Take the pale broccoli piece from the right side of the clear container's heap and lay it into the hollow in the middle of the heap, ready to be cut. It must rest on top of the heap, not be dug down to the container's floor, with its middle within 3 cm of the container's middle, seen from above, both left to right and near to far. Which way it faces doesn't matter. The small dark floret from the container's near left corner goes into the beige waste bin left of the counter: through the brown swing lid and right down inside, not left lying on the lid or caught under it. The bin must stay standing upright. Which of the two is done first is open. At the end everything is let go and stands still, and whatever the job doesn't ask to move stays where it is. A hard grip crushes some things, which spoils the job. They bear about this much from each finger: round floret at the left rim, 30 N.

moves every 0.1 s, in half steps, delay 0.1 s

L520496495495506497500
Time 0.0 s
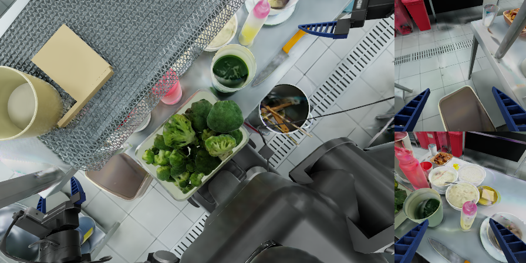C591 R568618321420558518522499598102e631591246 L395656203458558569585498553102e476647133

L540494489487512495500
L557488485481518493500e467476440
L568488484479522493500e450454403
L553494484483518496500
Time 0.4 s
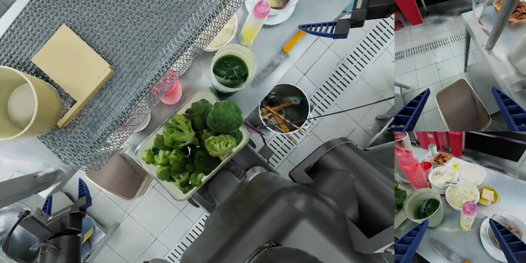C591 R568618321420558518522499598102e631591246 L404654201467566568589498546102e472644126

L554496483481518493500
L566492483480522491500e442428418
L554494483481520495500e451432432
L556494483481518493500
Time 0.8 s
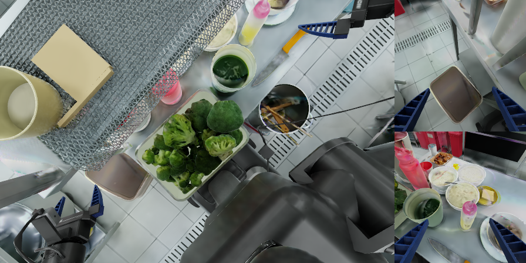C591 R568618321420558518522499598102e631591246 L415652198480576562594498533102e462632111

L566490482480520491500
L553492484483518494500e455430464
L553492484483518496500e455428472
L565492481479522493500
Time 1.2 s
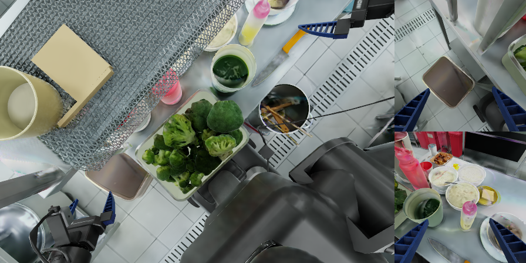C591 R568618321420558518522499598102e631591246 L427650195492584554598496522102e453619103

L555492485483518494500
L553490486483518494500e457432498
L564490483479522493500e452420502
L551490484483518496500
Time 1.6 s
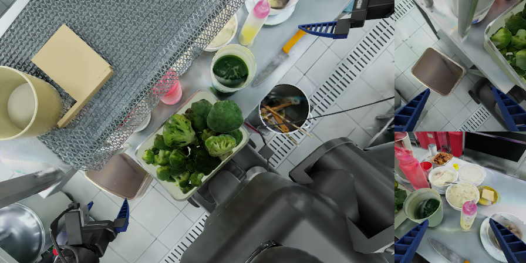C591 R568618321420558518522499598102e631591246 L440649192504590543599492509102e445607102

L554490489485520494500
L565490489481524493500e456432528
L553490493484520496500e461428525
L552490497486520497500
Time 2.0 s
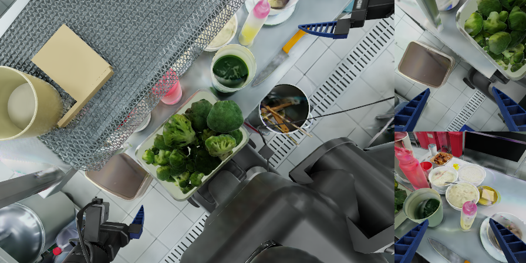C591 R568618321420558518522499598102e631591246 L452647189513594530599487496102e437596106

L565490502485526494500
L555490503489524495500e466476553
L555490512493524496482e469474558
L562492516492528498482
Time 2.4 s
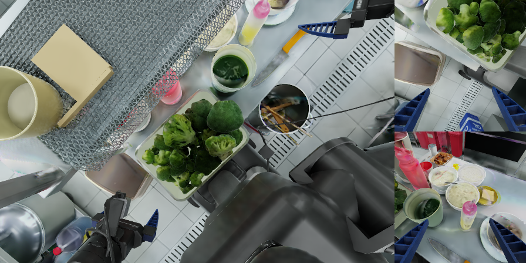C591 R568618321420558518522499598102e631591246 L463645189521596519597482482099e430590116

L556492516494526499489
L552492521496526499500e477484577
L559494529497530497500e480484590
L551494527499526498500
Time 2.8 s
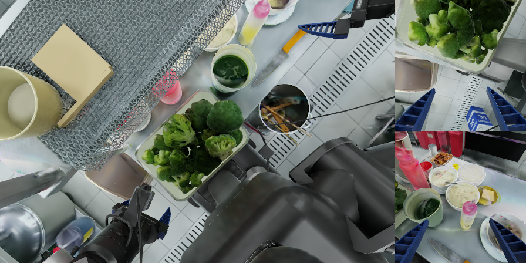C591 R568618321420558518522499598102e631591246 L475644193526596511592479465084e425588131

L548494532500526498500
L552494540502530499500
L545496536502526500500e501482579
L542498537504526501500e506476576
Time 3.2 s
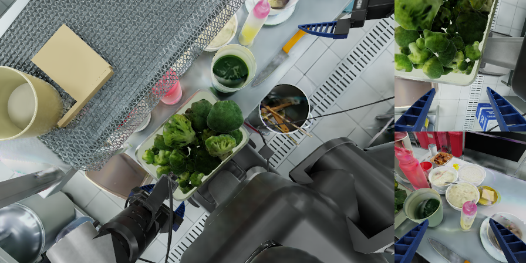C591 R568618321420558518522499598102e631591246 L485643200529595506583478449084e424588149

L546496547506528500500
L543496542504524499500
L543498542504526499500
L546498547506530500500e521470571
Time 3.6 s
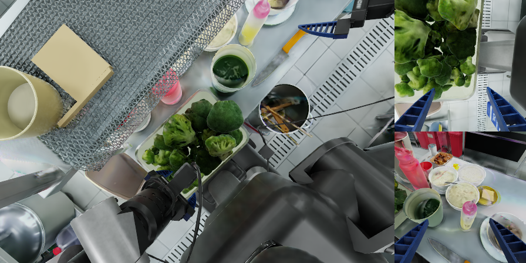C591 R568618321420558518522499598102e631591246 L494642208531595504572480434084e426586164

L542498539504524499500e520458559
L533498535504520501500
L533498533504520501500
L532498531504518501500
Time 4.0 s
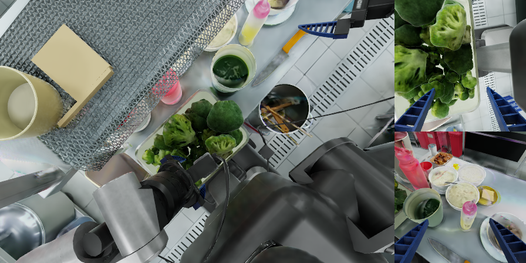C591 R568618321420558518522499598102e631591246 L502642216532595502559482422084e430581175

L525498525504516501500e517464531
L516500516502512500500e512454517
L509500515502508500500
L509500513502506500500
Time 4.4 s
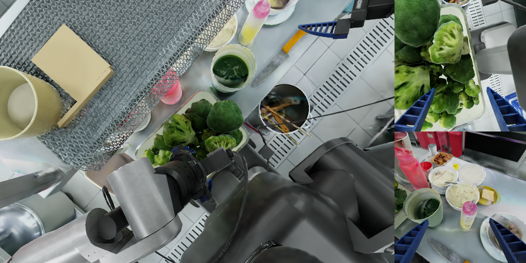C591 R568618321420558518522499598102e631591246 L507641221532595501551484416084e434577182

L512500511502506500500e512470511
L510500511e510462509
L504500509500504502500
L506500508500506500500
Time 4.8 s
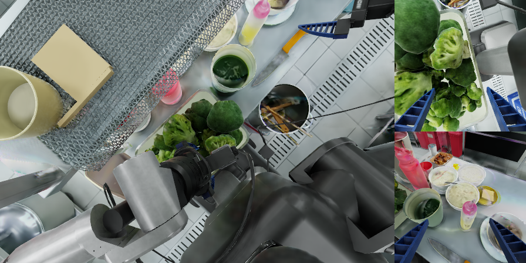C591 R568618321420558518522499598102e631591246 L509641223532595501548484414084e435572184

L508500508502506500500
L505500505e507476504
Le504476501
hold
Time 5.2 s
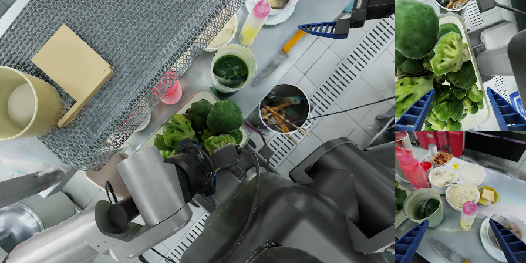C591 R568618321420558518522499598102e631591246 L511641224532595500545485412084e437571185

hold
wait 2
L511510515505496497500
L522520528510492494500
L533534533514490493500
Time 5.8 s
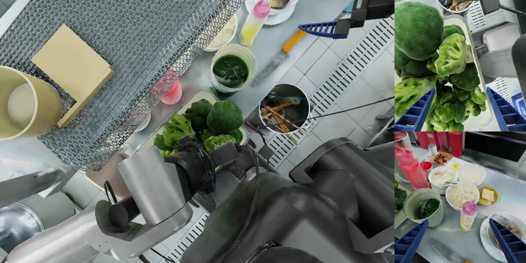C591 R568618321420558518522499598102e631591246 L512642227533594504547487413084e437570186

L538542536516488492500
L533540523510492494500
L526536511503498497500
L521534507
